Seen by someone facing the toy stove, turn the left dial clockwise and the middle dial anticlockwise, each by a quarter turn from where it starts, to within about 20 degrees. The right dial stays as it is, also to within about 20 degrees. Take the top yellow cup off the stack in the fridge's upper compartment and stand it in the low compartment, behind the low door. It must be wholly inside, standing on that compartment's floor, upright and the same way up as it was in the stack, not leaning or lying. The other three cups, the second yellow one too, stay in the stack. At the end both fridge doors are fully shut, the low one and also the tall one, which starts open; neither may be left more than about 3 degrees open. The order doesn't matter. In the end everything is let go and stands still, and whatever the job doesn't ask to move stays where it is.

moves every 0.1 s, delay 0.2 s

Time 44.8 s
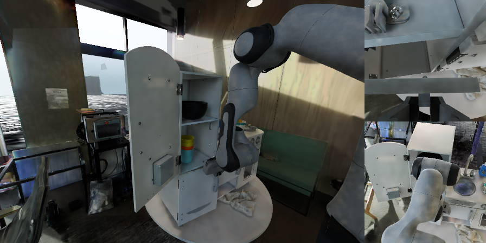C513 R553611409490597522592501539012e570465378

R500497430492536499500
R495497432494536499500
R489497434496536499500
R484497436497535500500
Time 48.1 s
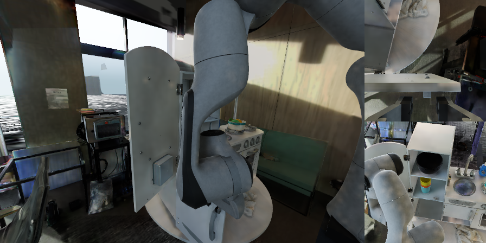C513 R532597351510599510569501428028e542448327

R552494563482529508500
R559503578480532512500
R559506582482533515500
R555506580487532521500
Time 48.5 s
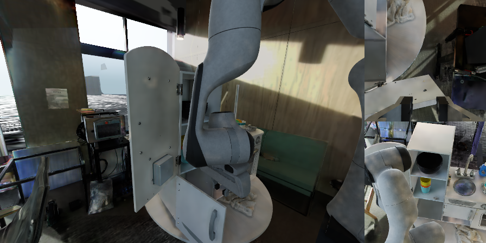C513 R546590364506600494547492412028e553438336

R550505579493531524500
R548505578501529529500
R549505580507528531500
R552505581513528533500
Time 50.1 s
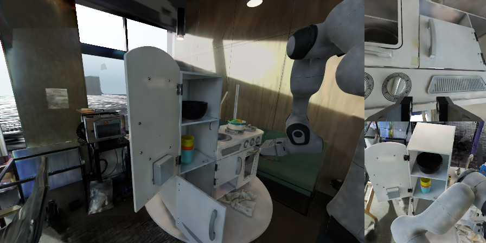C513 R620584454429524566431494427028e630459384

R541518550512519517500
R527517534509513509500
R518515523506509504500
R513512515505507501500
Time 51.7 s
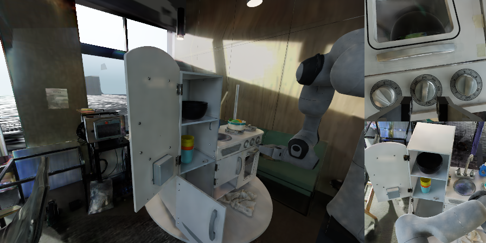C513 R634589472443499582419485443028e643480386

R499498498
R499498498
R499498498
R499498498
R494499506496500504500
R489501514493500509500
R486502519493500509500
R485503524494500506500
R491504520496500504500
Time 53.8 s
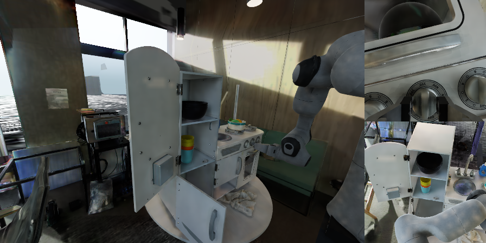C513 R630590478443500582420476444028e640482387

R500498500
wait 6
R500498499500500499495
R500498499500500499495
R500498499502500496494
R500499499504500493494
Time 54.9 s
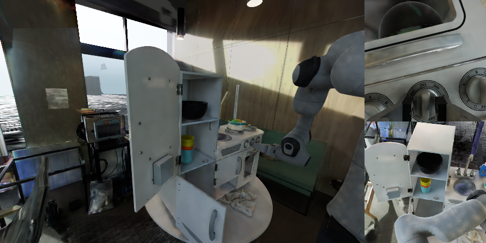C513 R630590479443500582420476444019e640482387

R500499499513500480495
R500500499520500469495
R501500499528500457500
R502499499532500450500
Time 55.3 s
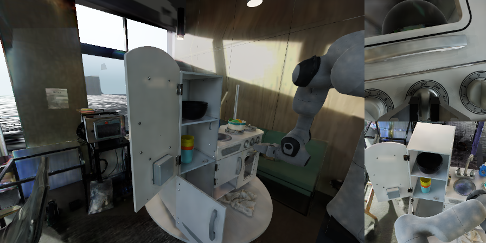C513 R629590479443500582418493443012e639482387

R502499499535499446500
R501499499536499445500
R501499498536499445500
R501499498536500446500
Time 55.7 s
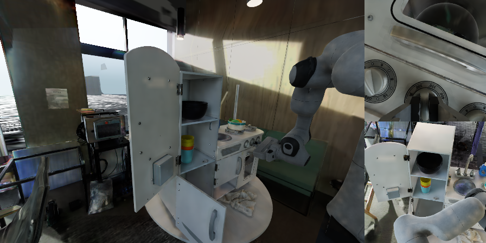C513 R630589479443500582430553452010e636482388

R500499498531500453500
R500499498527499459500
R500500497518499473500
R500500497510499484500
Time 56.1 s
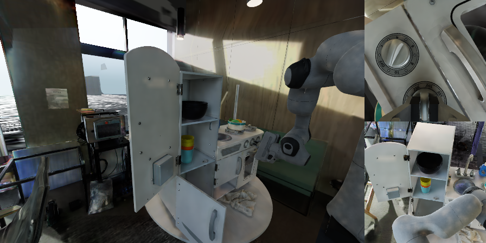C513 R630589480443500582467592477010e633482389

R500501497506500492500
R500501497504500495500
R500501497503500496500
R500501497502500497500
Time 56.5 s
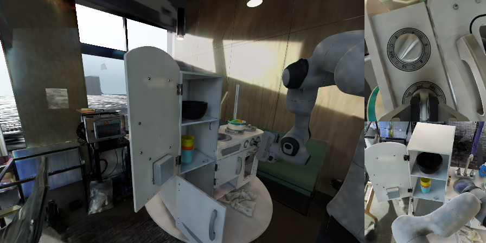C513 R630589480443500582478596484010e631482390

R500501497
R499501497
R500501497
R499501497
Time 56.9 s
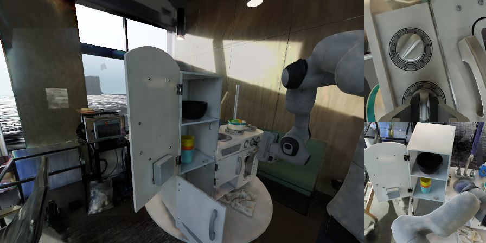C513 R630589480443501582480597486010e631482390

R499501497
R499501497
R500501497
R505501489500499500518
R511501480500499500518
R510501477505499493510
R506499478510499485500
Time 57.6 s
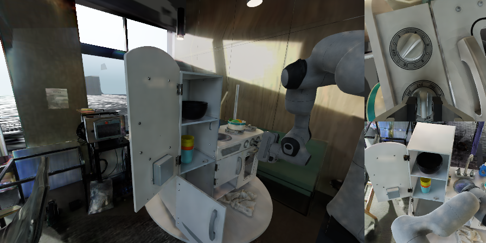C513 R631589477443500582480597486029e630482390

R495497483520499470500
R485495487527499459500
R477494489533499450500
R473493490536500445500
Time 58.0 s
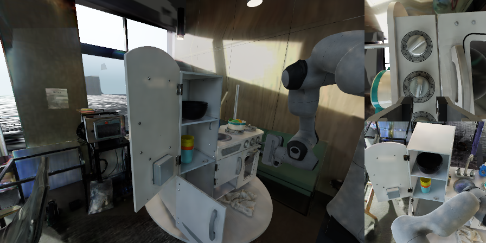C513 R632591470443499582506600505026e629481390

R471493490537500442500
R472493490537500441500
R475492491534501446500e472487503
R477492492532501450500e475488502
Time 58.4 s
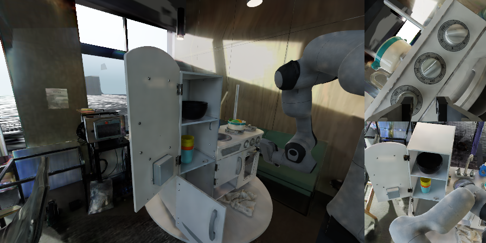C513 R624591465442499582559569542026e622481392

R481492500523501465500
R484492507514501478500
R486493515507500489500
R486494520503500495500
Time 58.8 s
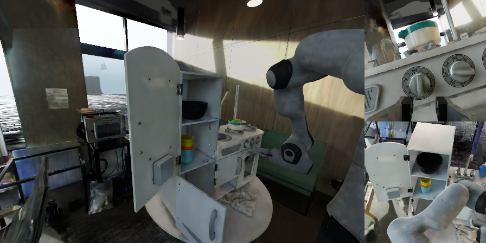C513 R618591463443499582579524556026e615480392

R490495518
R494497516
R497499513
R499500511
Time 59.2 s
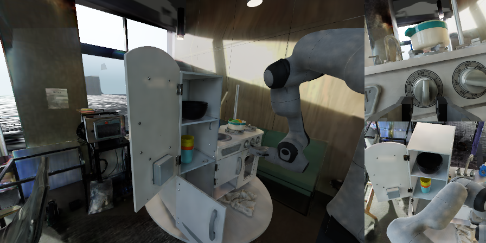C513 R615590465442498582580519557026e612479392

R499500510
R499500510
R498499509
R497499507
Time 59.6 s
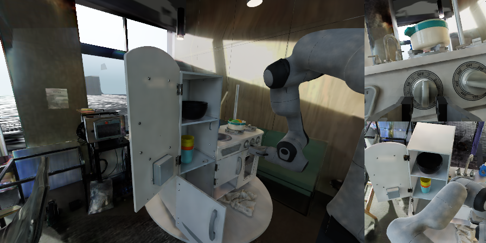C513 R615590466442499582580518557026e612479392

R497500504
hold
hold
R502500499
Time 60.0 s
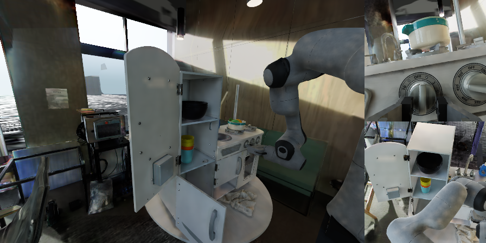C513 R614589468443500582580518557026e612479392

R502500499
R502500499
R502500499
R502500499
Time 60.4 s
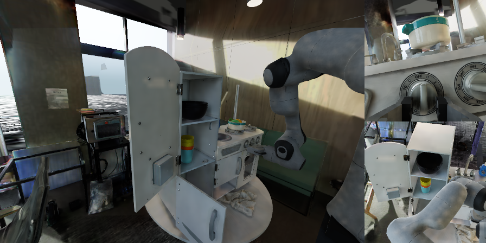C513 R614590468443500582580519556026e612479392

R502500499
hold
hold
hold
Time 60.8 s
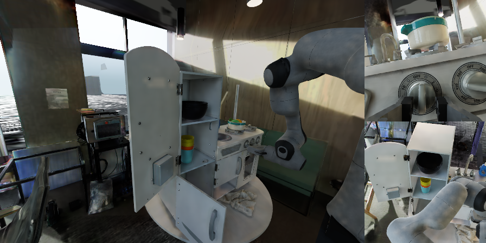C513 R615590468443500582581519556026e612479392

hold
R499500499499500501495
R499500499499500501495
R500500499497500504494
R500500499495500506494
R500500499487500518495
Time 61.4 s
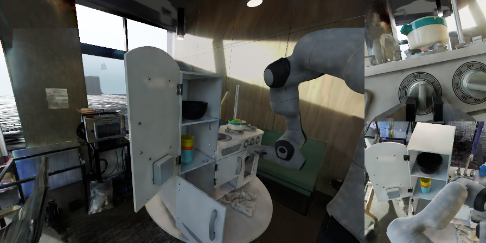C513 R614590468443500582580521556019e613479392

R500499499480500529495
R502499500473500540500
R501497500469499546500
R502497500466499549500
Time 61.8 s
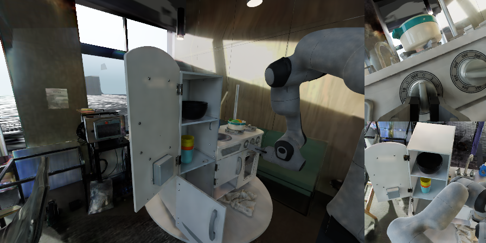C513 R614590468443499583571551549009e615478392

R503497501465499551500
R503497501465499551500
R504498501465499551500
R504498502469499544500
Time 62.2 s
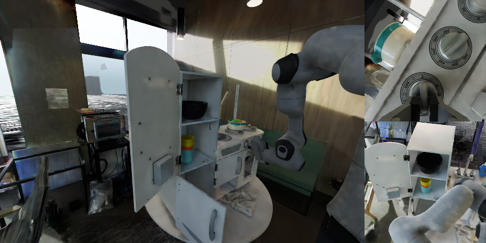C513 R613589467443499582530593522009e622476391

R504499502473499538500
R505499502483499523500
R505500502490499512500
R505501502495499504500
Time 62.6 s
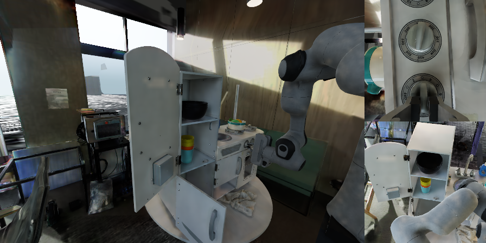C513 R613588467443499582488599493009e627475390

R505501502497499501500
R505501502
R505501502
R505501502
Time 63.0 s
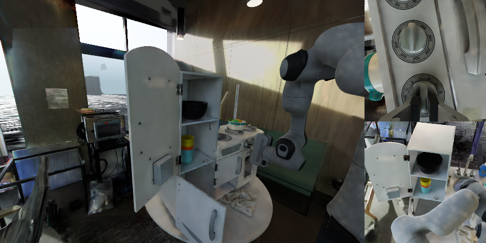C513 R613588467443499582483598490009e628475390

R505501502
R504501502
R504501502
R504501502
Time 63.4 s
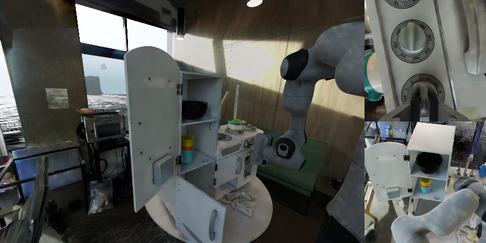C513 R613588467442500582484598489009e628475390

R504501502
R504501502
R511501493500501499540
R517501484500501499540
R512497471498500502540
R501493460496498505533
